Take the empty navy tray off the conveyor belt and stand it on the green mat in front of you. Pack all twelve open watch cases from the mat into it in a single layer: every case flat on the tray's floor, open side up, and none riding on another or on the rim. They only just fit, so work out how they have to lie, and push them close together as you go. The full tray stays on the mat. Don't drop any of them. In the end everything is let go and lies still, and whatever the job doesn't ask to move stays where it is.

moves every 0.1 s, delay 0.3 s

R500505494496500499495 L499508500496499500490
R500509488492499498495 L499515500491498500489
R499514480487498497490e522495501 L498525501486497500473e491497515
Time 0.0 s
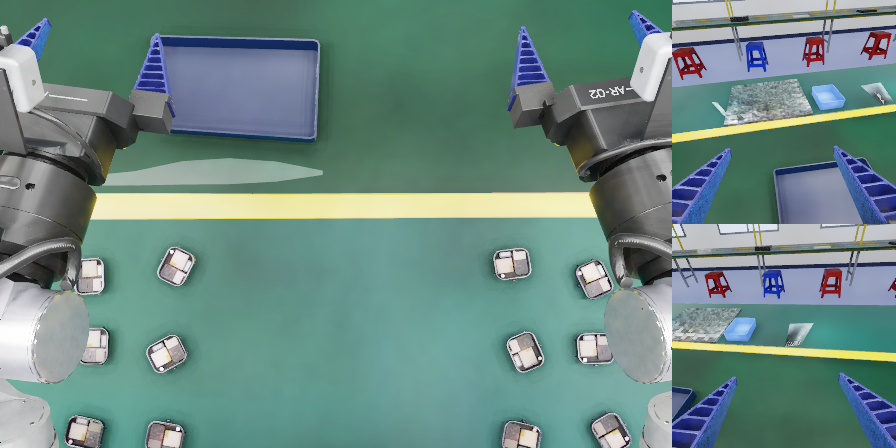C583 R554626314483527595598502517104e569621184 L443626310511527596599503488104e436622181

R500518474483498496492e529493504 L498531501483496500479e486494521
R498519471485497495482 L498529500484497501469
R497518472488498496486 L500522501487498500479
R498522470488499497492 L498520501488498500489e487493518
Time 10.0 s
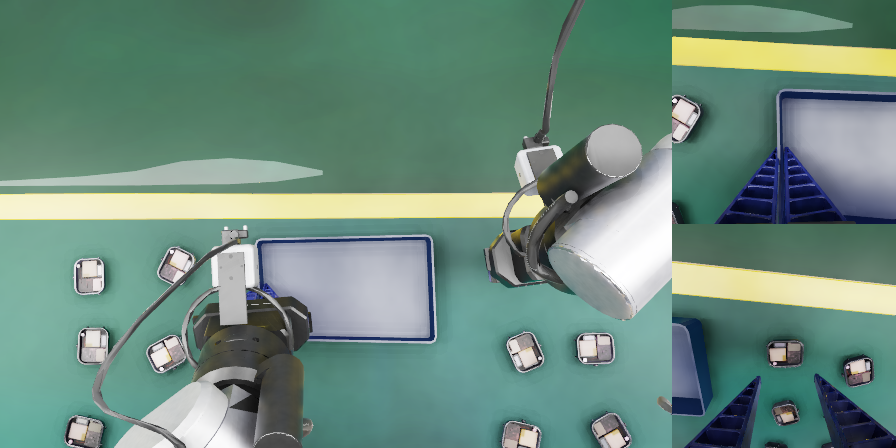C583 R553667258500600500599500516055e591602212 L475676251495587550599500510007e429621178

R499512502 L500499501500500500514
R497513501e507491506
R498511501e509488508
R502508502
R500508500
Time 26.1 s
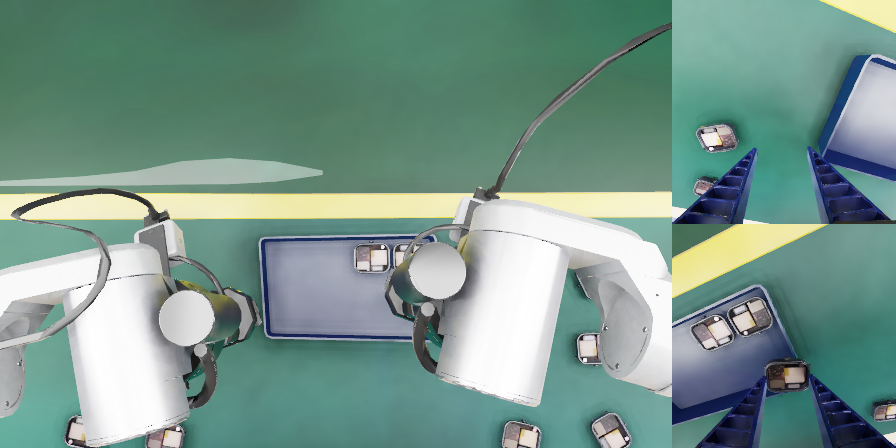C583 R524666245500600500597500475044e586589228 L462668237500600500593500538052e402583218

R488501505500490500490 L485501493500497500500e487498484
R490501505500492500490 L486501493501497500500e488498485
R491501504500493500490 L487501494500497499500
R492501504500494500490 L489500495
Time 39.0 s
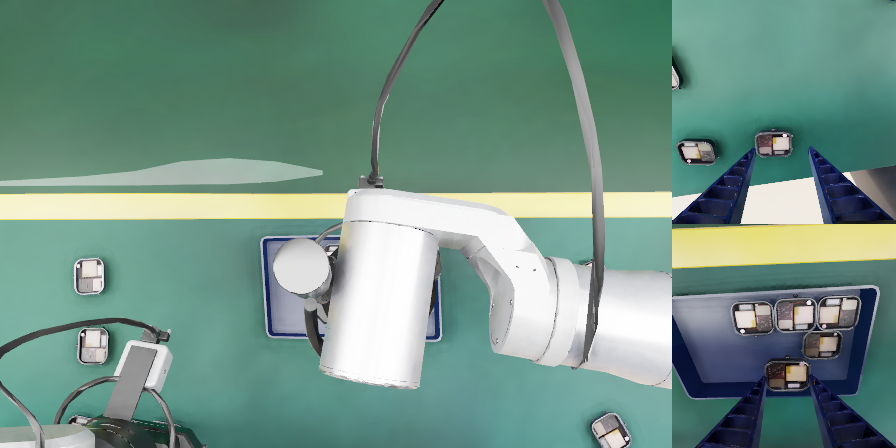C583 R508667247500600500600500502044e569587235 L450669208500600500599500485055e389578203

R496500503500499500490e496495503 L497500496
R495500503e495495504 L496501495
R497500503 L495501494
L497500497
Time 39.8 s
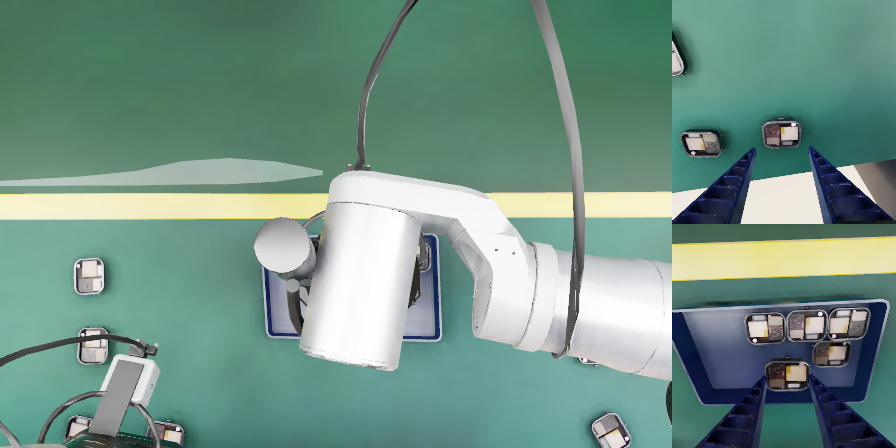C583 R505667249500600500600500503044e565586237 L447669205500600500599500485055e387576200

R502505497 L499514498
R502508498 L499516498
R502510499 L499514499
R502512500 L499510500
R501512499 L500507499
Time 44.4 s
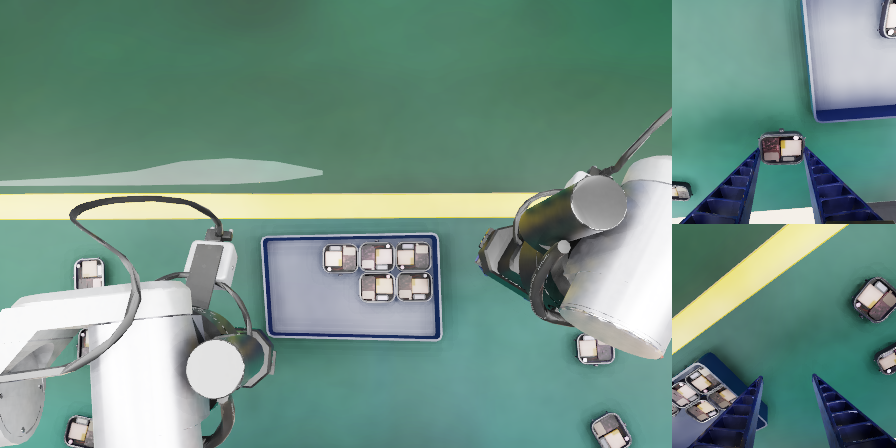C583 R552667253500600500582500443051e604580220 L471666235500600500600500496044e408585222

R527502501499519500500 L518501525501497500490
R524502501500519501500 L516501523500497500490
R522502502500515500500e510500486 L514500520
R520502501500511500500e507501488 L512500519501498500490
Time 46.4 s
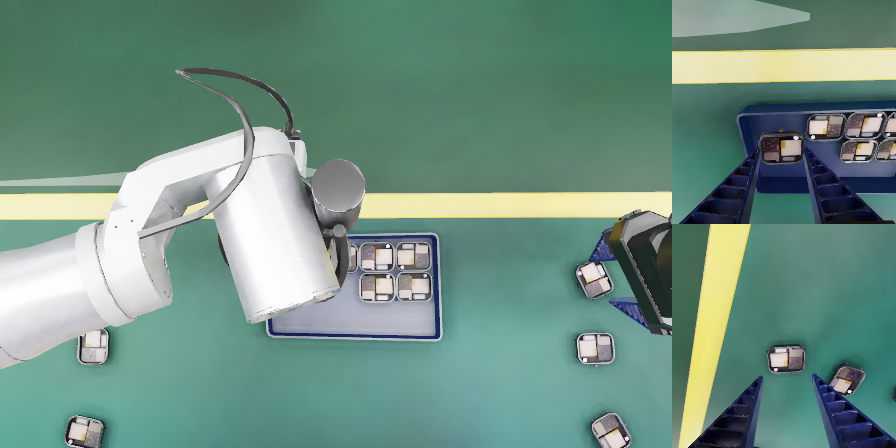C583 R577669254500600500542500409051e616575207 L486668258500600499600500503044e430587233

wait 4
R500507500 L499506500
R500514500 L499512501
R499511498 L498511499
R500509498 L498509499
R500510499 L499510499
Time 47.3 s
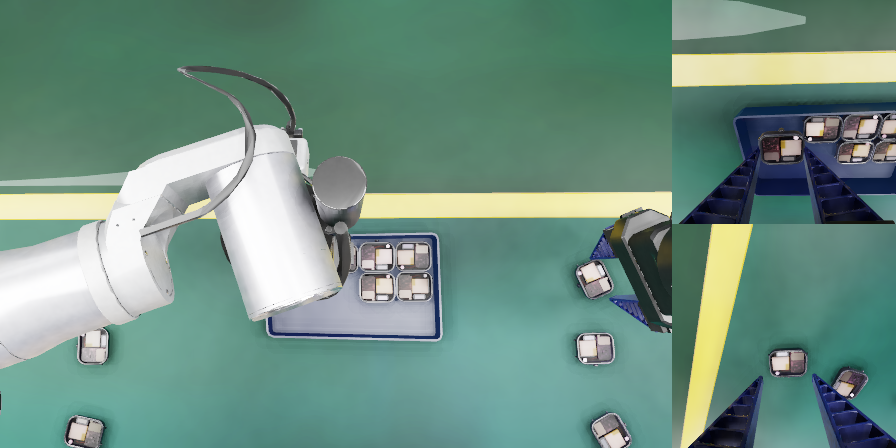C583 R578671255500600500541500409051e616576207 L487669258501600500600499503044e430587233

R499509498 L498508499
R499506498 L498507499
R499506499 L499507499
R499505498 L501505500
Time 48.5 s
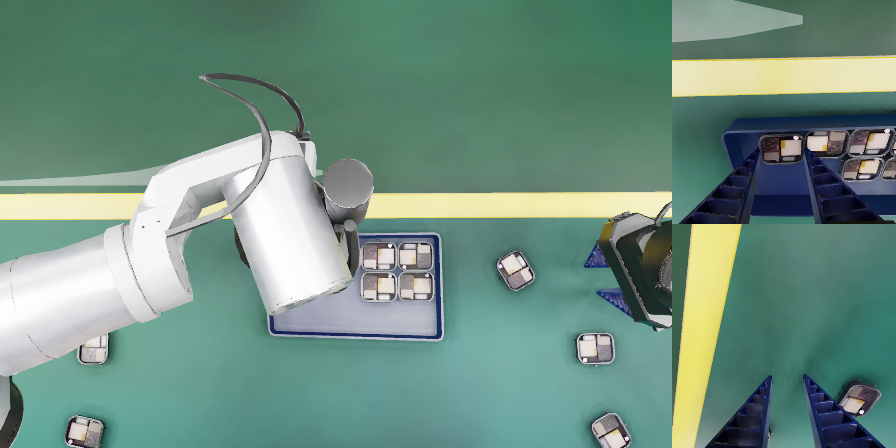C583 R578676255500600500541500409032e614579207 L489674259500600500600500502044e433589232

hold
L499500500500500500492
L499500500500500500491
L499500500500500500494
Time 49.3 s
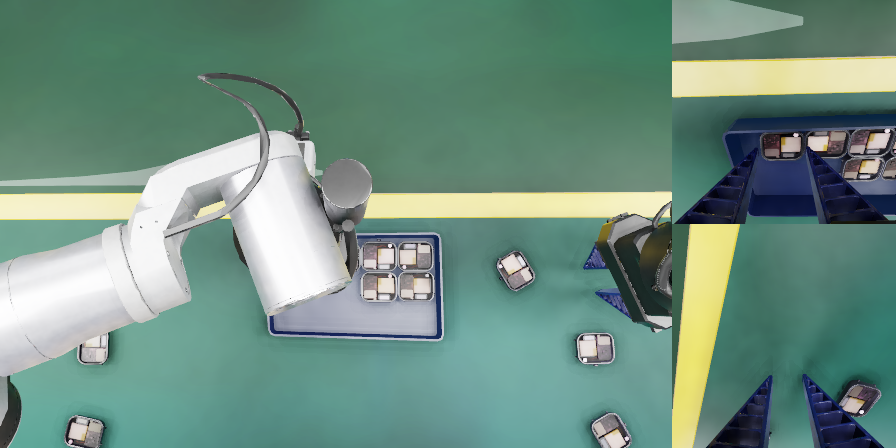C583 R578676254501600500541500409032e614578207 L488674259500600500600500502049e432589232

R500492500 L500493500
R500485500 L500485500
R497477502500499501506 L492480500500506500500
R493472503500498501506 L483479499500513500500
R488481504501498500511 L472487499500514500500
R485492504501498500508 L468494498501513500500
R483498502 L464499496500512500500
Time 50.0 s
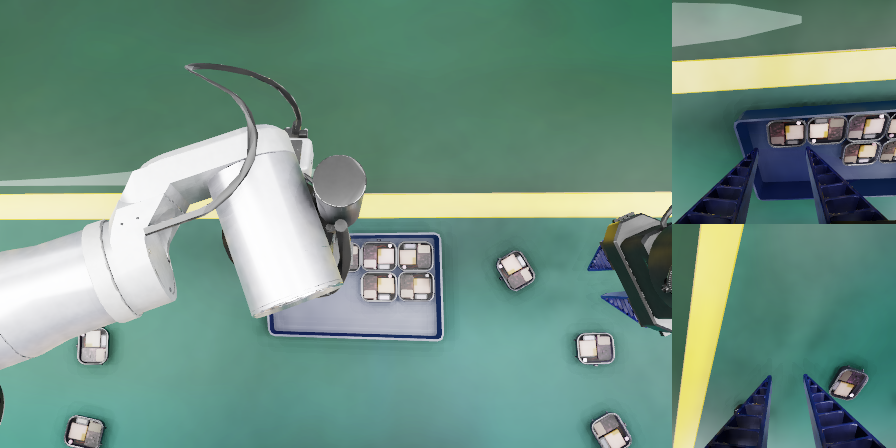C583 R576668254500600499543499409037e615576208 L484667258500600500600500493049e428586232

R489499501500499500500 L478500496500508500500
R490501501500498500506 L477501497500508500504
R488502501500498500506 L471502496500512500500
R486502501 L464503496500511501500
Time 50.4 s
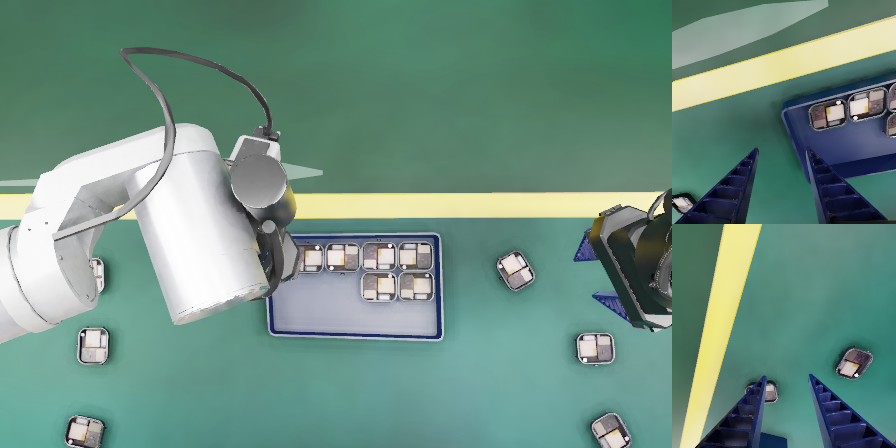C583 R570666255500600500544500410044e614576210 L472666258500600500597500477049e417582229

R486502501500499500505 L468503494500514500500
R485502501500498500505 L465503495500516500500e477496484
R489502501 L474502496499511500500e484498487
R490502501 L475502497500512500500
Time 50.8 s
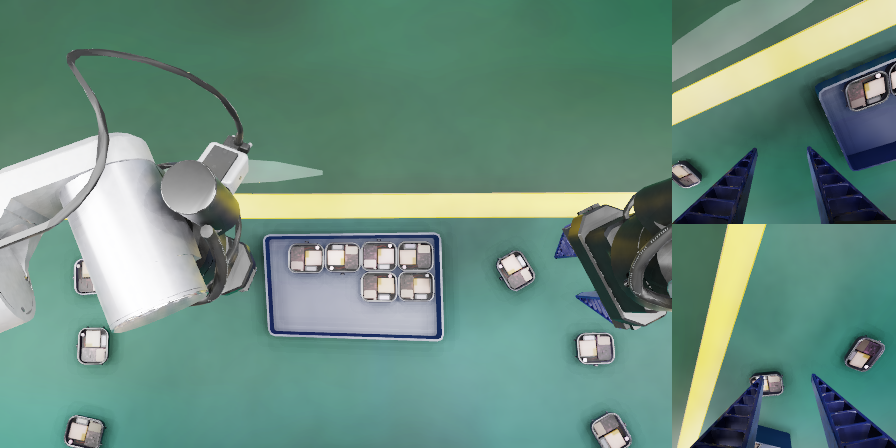C583 R565667255500600500546500411051e611578212 L459666257500600501591500458052e408579225

R488502502500499500500 L471502498500517500500
R487502502 L467502496500518501500
R490503502500499500500 L472502496500518500500
R491503501 L474502496499519500500
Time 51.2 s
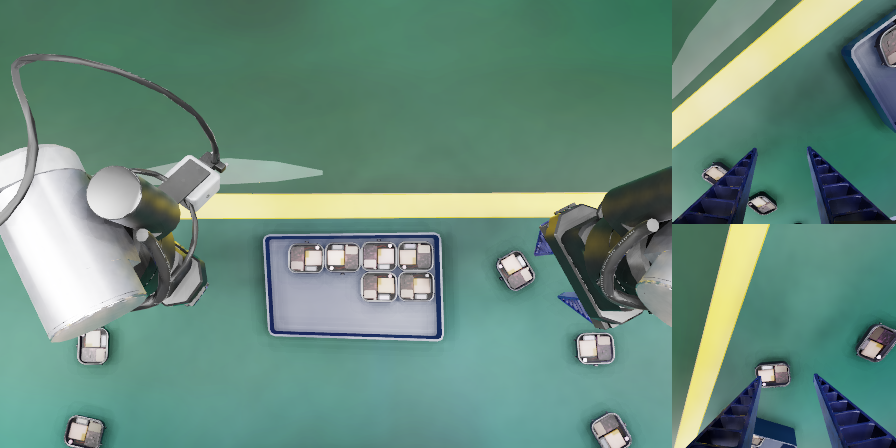C583 R559668256500600500548500412054e608581215 L445667255500600501577500436052e400576219

R492502501500499499500 L476502496499519500500
R492502501e493508502 L479502497500518500500
R493502501e494508501 L480502497500518500500
R496501501 L483502497500519500500
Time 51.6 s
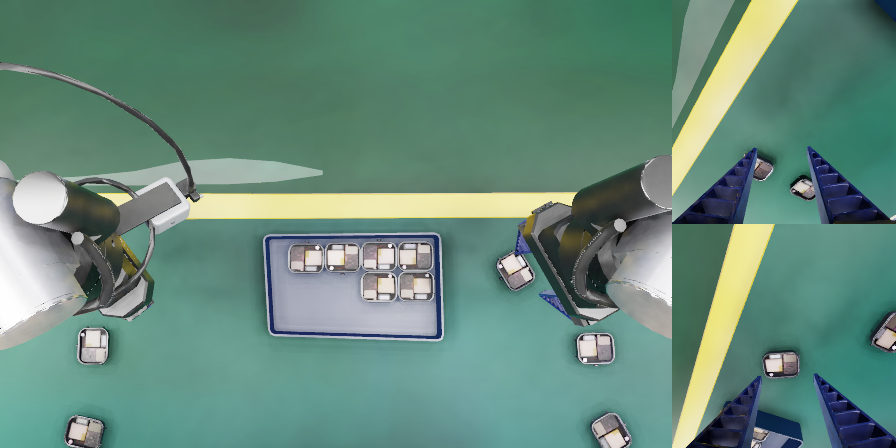C583 R555668256500600500550500413054e606583216 L436668254501600500558500419052e395572215

L483502498500518501500
R501500502 L486501497500518501500
R501500502 L488501498500517500500
R501500501 L492501499500511500500e497501494
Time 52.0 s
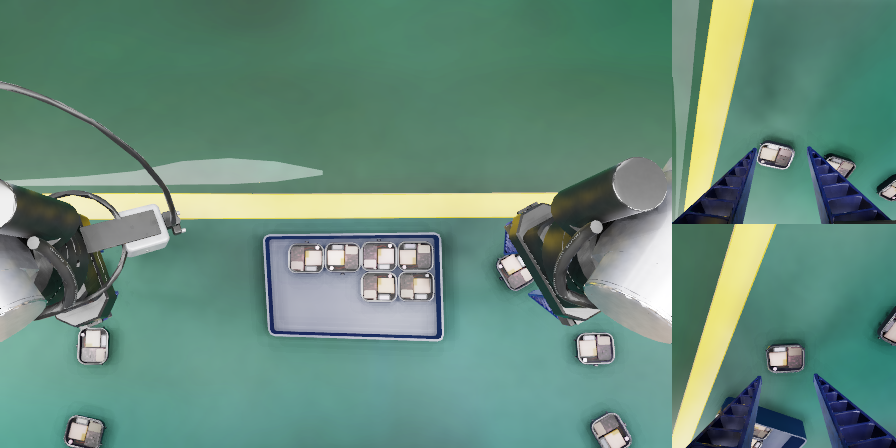C583 R553669256500600500550500414054e604585217 L429669253500600500533500406052e391569211

R501500501 L494501499499506500500e498503495
L494501500500505500500
L494501499500505500500
L492500499500505500500
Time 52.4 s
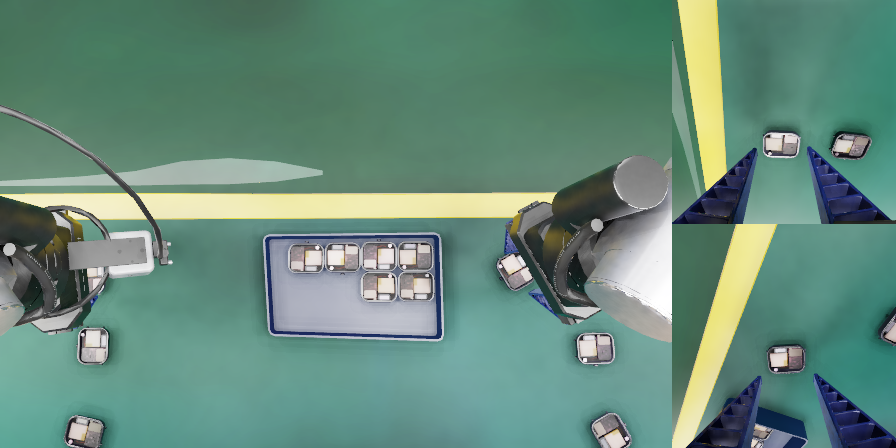C583 R553669256500600500550500413054e604585217 L425669253500600500515500401052e389568209

L493500499500504500500
L494501499
L497501499
hold
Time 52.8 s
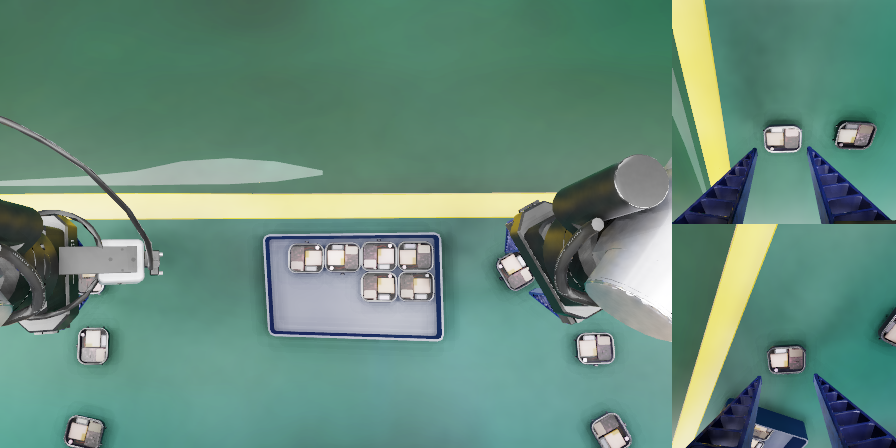C583 R553669256500600500550500413054e604585217 L422669252500600500508500400052e389567208

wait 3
L498506500
L498511501
L499512500
L500509500
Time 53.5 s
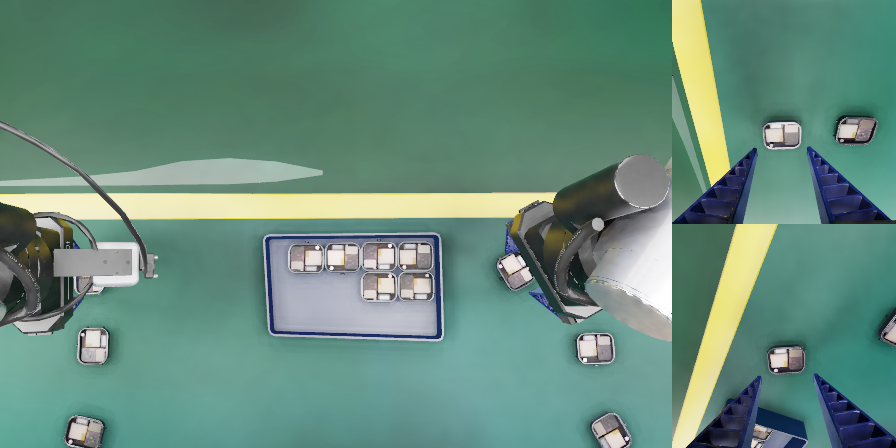C583 R553669256500600500550500413054e604585217 L421670252500600500508500400052e388568208

L500508500
L500508500
L500505500
L501504500
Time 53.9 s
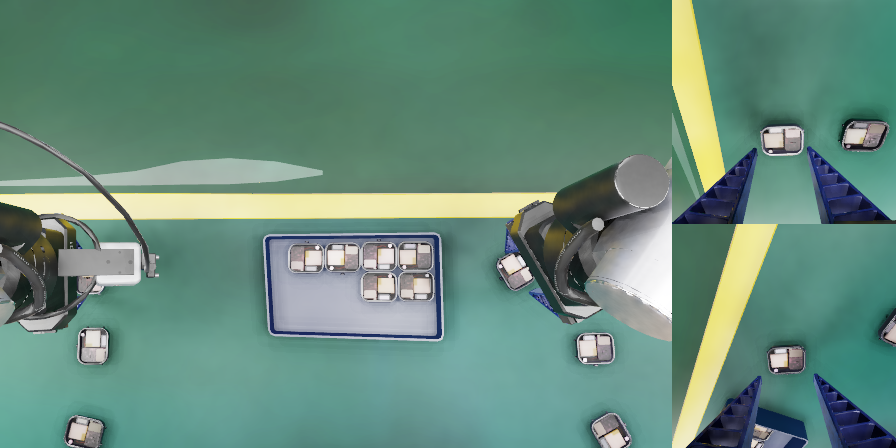C583 R553669256500600500550500413054e604585217 L421674252500600500508500400052e389570208

L501505501
L501504500
L501502500
L501501500500500500480
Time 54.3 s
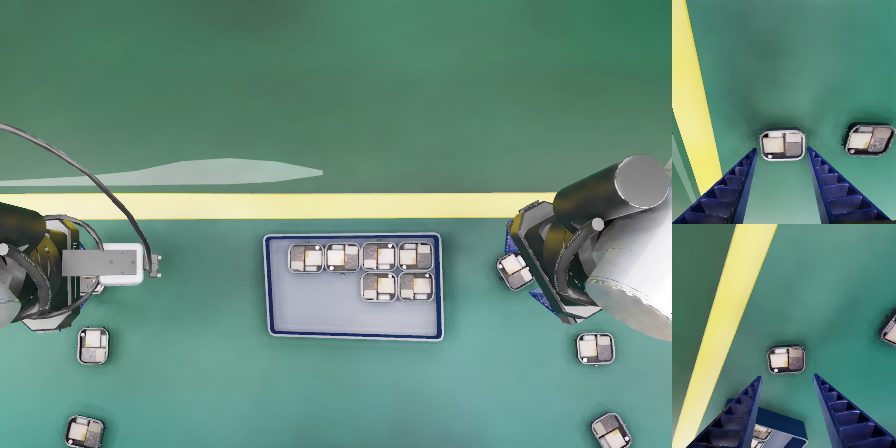C583 R553669256500600500550500413054e604585217 L421676252500600500508500400052e389571208

L501500500500500500480
L501500500500500500489
L501500500500500500489
L501500501500500500489
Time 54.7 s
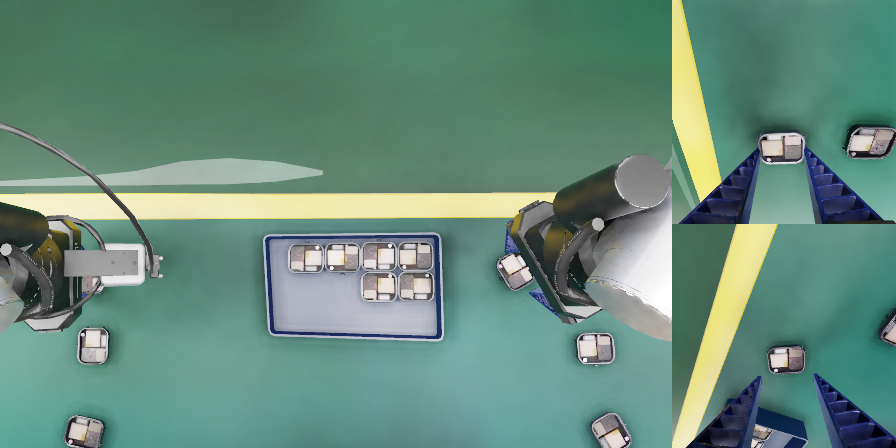C583 R553669256500600500550500413054e604585217 L421676252500600500508500400044e389571208

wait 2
L500493500
L500485500
L502474501500494500490
L505468502500489500490
L519477502501488500490
L532489500501488500490
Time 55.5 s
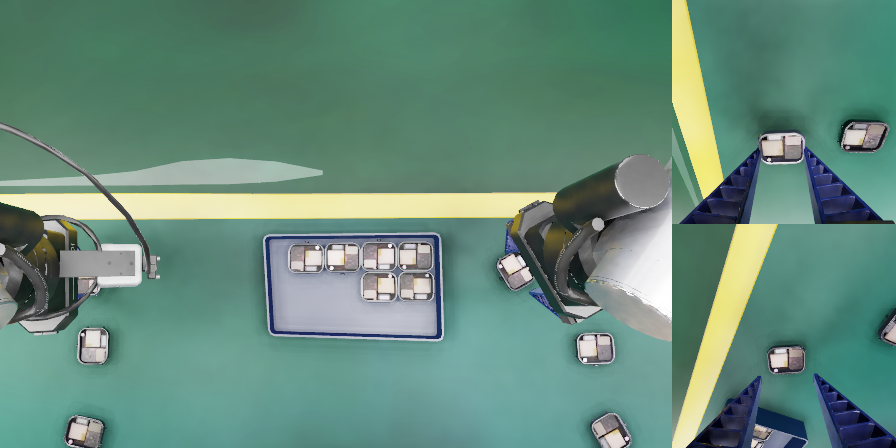C583 R553669256500600500550500413054e604585217 L421671252500600499512499401044e389569208

L540494498500489499490
L524495500500494499490
L524498500501494499490
L530501499500489500490
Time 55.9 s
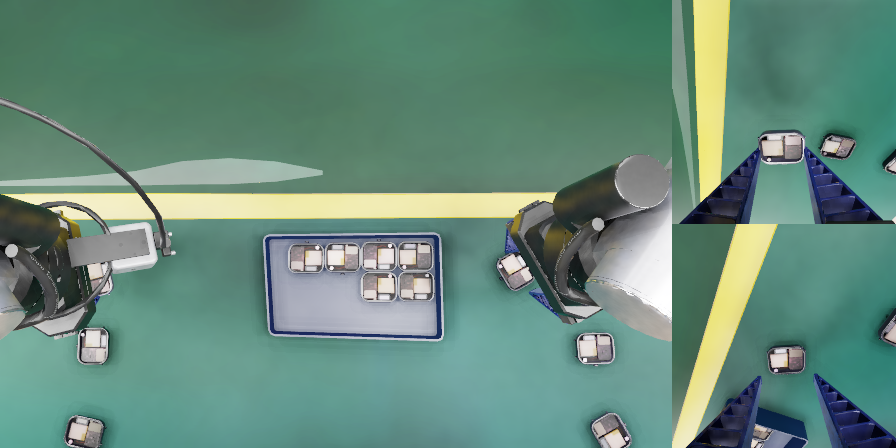C583 R553669256500600500550500413054e604585217 L432664251500600499531499405044e391569212

L540501498500490499490
L524500500500494500490
L524501499500493500490e513516507
L530501499500488500490e518520510
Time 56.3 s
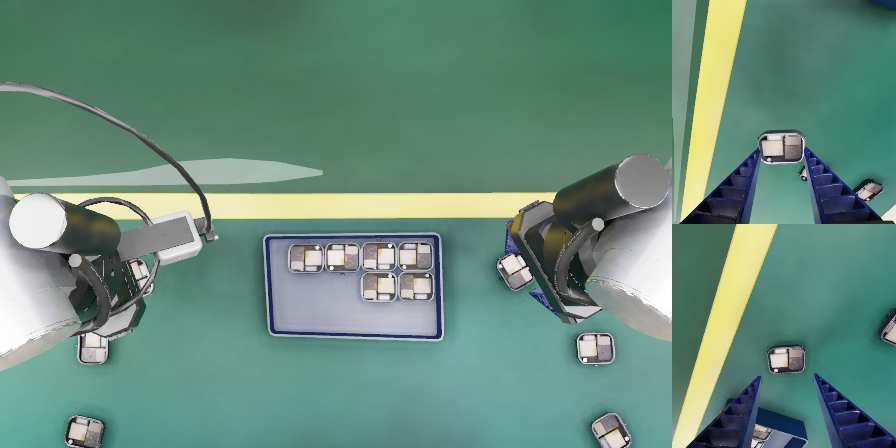C583 R553669256500600500550500413054e604585217 L444665251500600500544500410044e397574216

L538502497500487499490
L536502499500486500490
L537501499500486500490
L527501499500489500490
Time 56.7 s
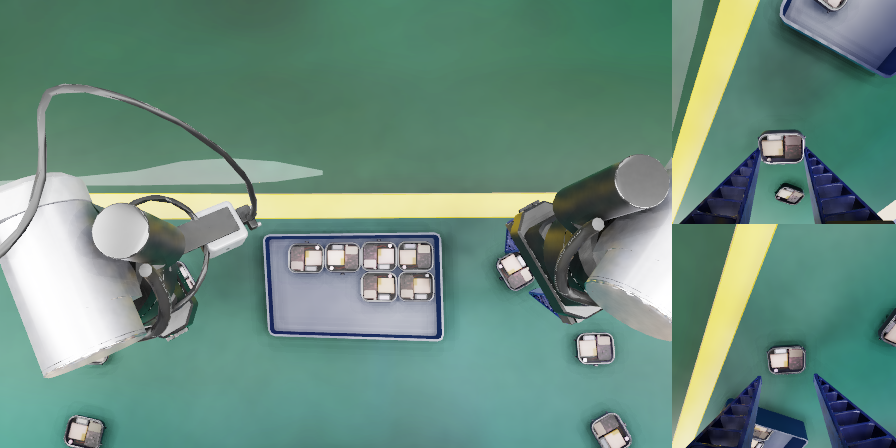C583 R553669256500600500550500413054e604585217 L457665250500600500559500419044e404581221

L527501499500487500490
L531502499500482500490
L534501499500482500490
L529501500500481500490
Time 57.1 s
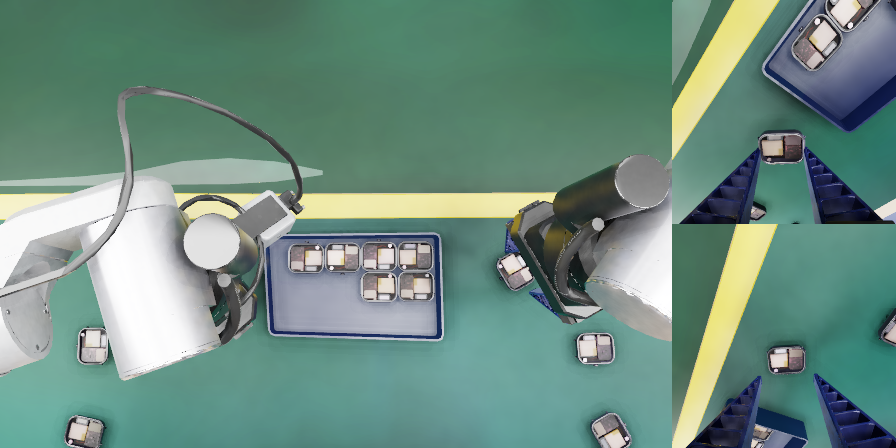C583 R553669256500600500550500413054e604585217 L467666250500600500573500431044e413586225

L527501500501481500490
L524501500500481500490
L522500500500481500490e518501507
L520500501500481500490e516498507
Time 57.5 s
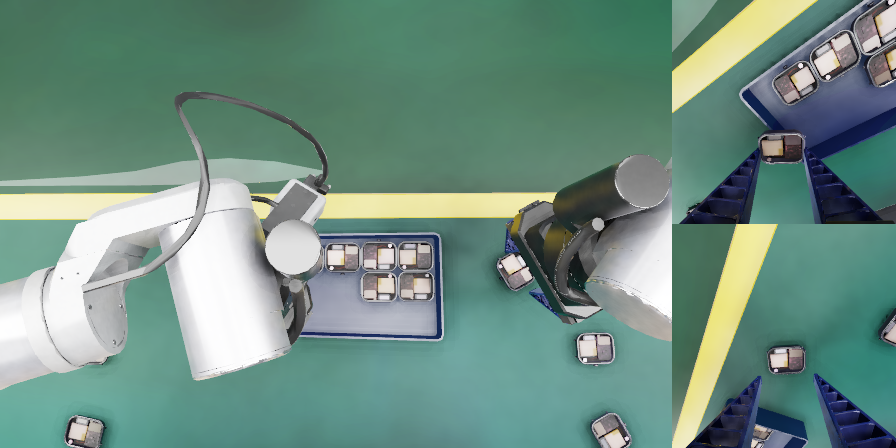C583 R553669256500600500550500413054e604585217 L480667249500600500589500455044e422590228

L518501500500482500490
L517501499500482500490
L515501499500487500490
L512501499500492500490
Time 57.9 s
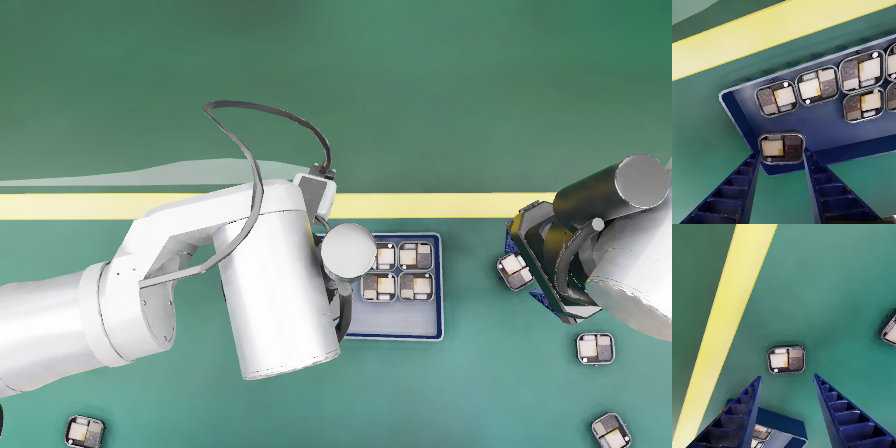C583 R553669256500600500550500413054e604585217 L489667249500600500598500482044e429592229

L507500500500496500490e504493506
L506500500500497500490e503491507
L505500502501496500490
L506501500500496500490
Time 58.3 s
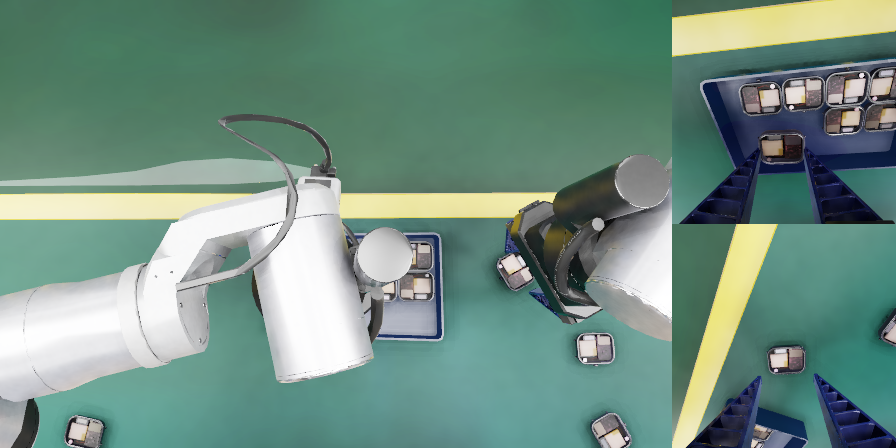C583 R553669256500600500550500413054e604585217 L494667248500600500600500496044e434592230

L508500500500497500490
L508500501500497500490
L506500501e504494505
L502500501e501493504
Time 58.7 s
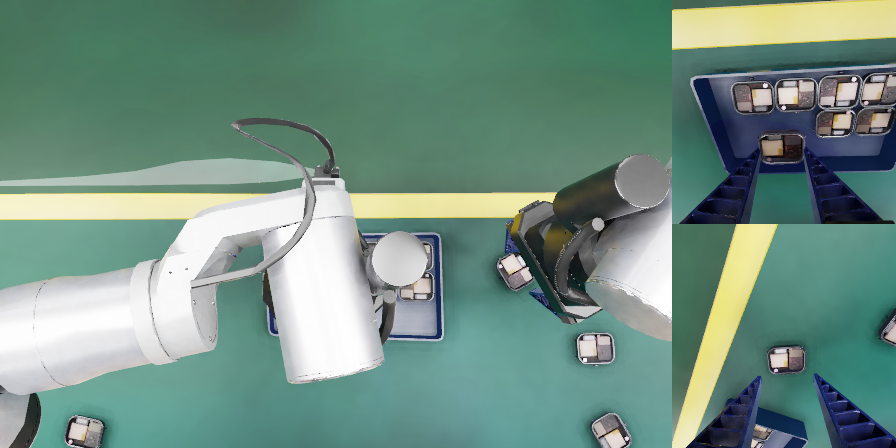C583 R553669256500600500550500413054e604585217 L496667248500600500600500501044e435591232

hold
hold
hold
hold
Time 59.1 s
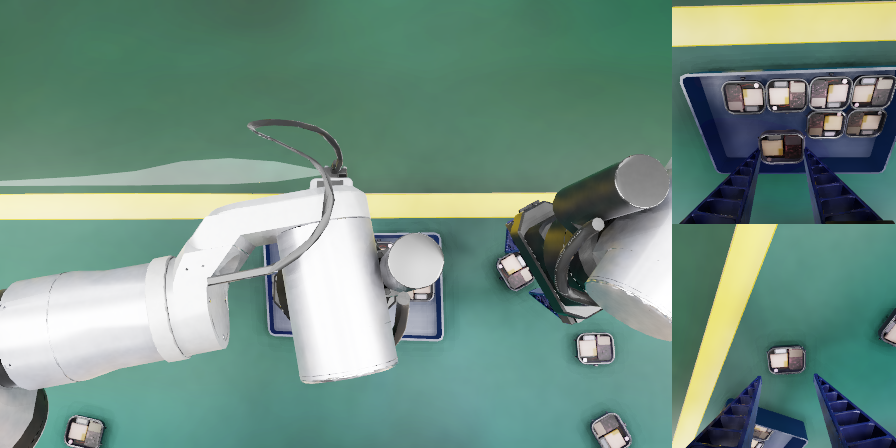C583 R553669256500600500550500413054e604585217 L498668248500600500600500502044e437590232

R500506500500498501500 L501506501500498500490
R501513501 L502512501
R501516499 L502514499
R500514498 L501513499
R499508498 L500507499
R500505499 L500505499
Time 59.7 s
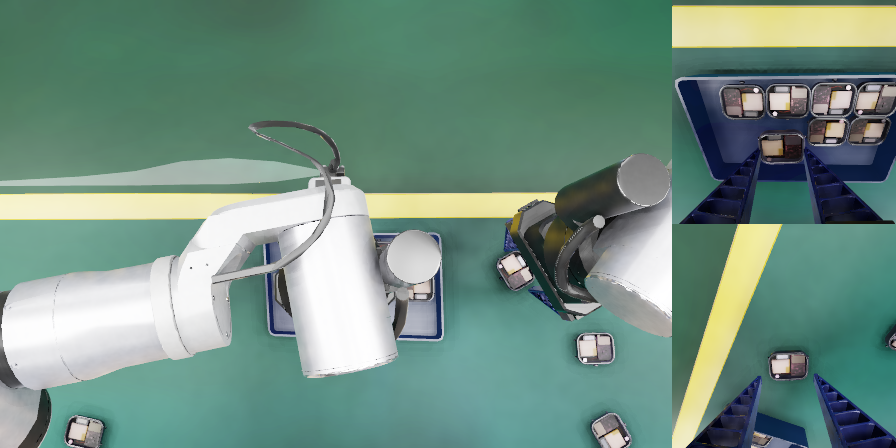C583 R554673257499600500551501414054e604586217 L498671249500600500600500504044e438591232

R499506499 L501506499
R499505499 L503505501
R499503498 L505502503
L506499505
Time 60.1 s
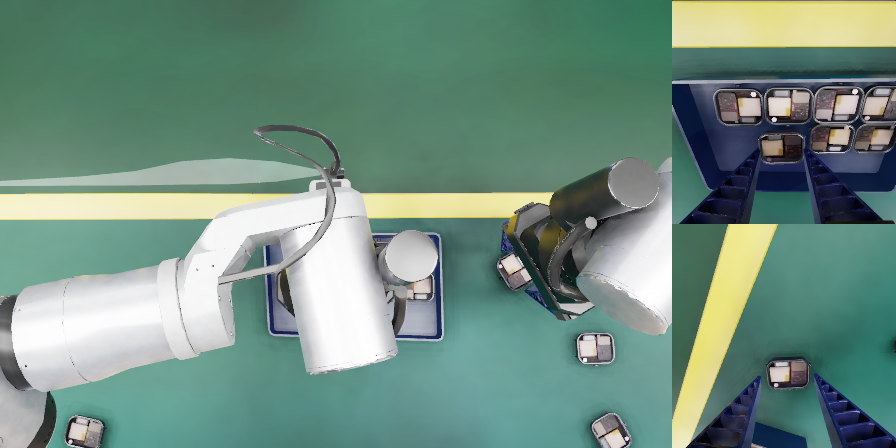C583 R554675257499600500551500414054e603587216 L498674249500600500600500504044e439592232

L506499504
R499500499500499500477 L504499503500499500507
R499500499500499500477 L503499502
R499500500500499500487 L502499501
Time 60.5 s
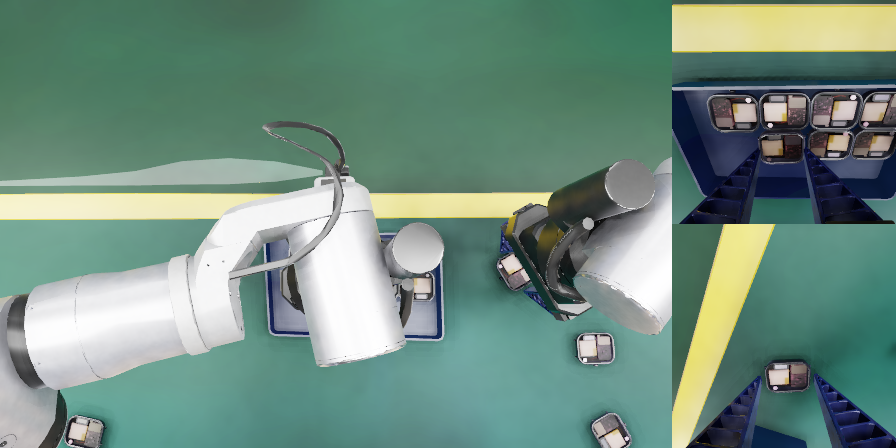C583 R554676257499600500551500414054e603587216 L500674250499600500600501504044e440592232

R499500500500499500488
R499500500500500500488 L501499500500500499514
R499500500500500500488 L501499500500500499506
hold
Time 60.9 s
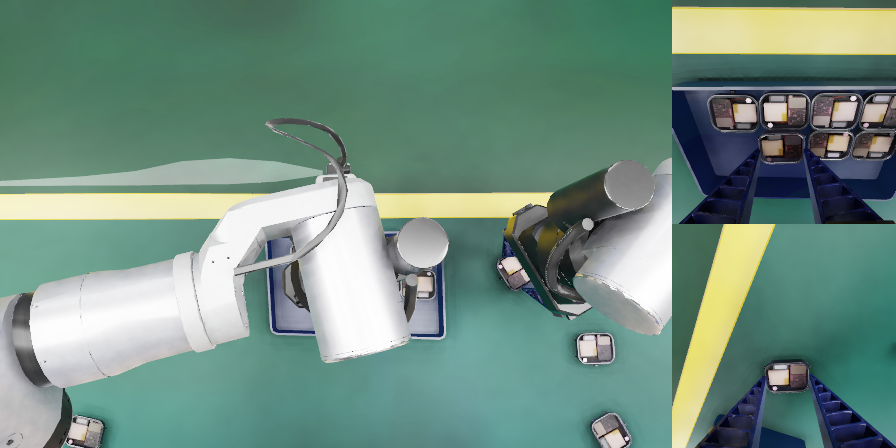C583 R554676257500600500552500414044e603587216 L500674251499600500600501505044e441592232

hold
hold
hold
R500493500 L500492500
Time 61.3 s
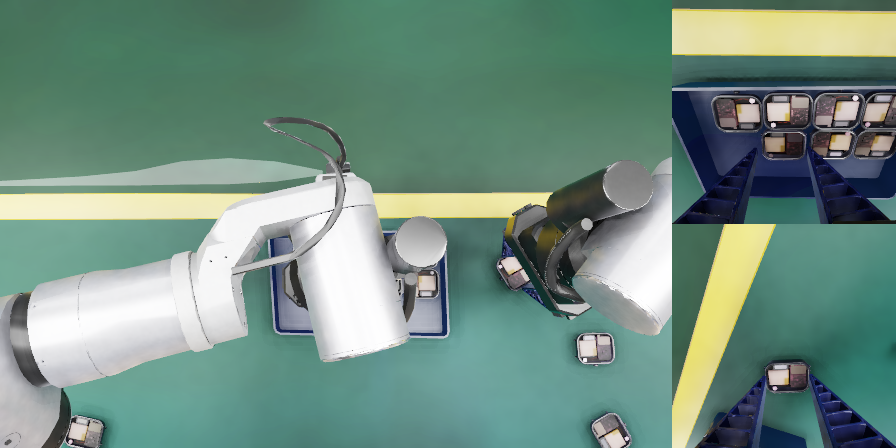C583 R554676257500600500552500414044e603587216 L500674251500600500600500505051e440592232

R500485500 L500485500
R500474501500493500490 L492480499501506500500
R498468501501486500490 L483479496501512500500
R489477499501485500490 L473487494500514500500
R482489494501487500490 L468495492500513500500
